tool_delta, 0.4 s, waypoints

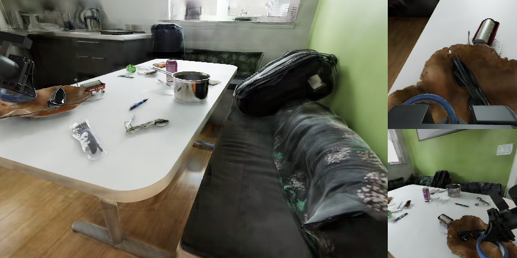R -539 223 605, -1 60 80, 99 13 -9, 12. Camera 299, 2 48 87, 100 -4 0

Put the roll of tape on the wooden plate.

R495493500502502501488
